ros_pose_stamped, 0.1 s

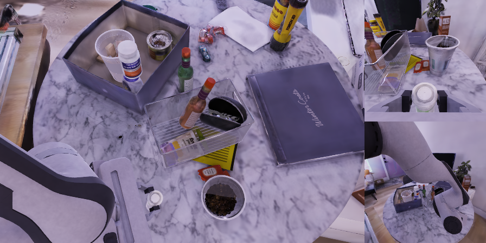R 531 -339 112, 74 24 -63, 27 -96 -5, 33. Camera 593 -433 670, 3 45 -89, 100 -7 0
pose: {position: {x: 0.5307, y: -0.3391, z: 0.1116}, orientation: {x: -0.895, y: -0.111, z: -0.425, w: 0.079}}
gripper: {position: 0.0330}

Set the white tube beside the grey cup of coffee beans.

pose: {position: {x: 0.5674, y: -0.3657, z: 0.0973}, orientation: {x: -0.842, y: -0.145, z: -0.510, w: 0.096}}
gripper: {position: 0.0295}
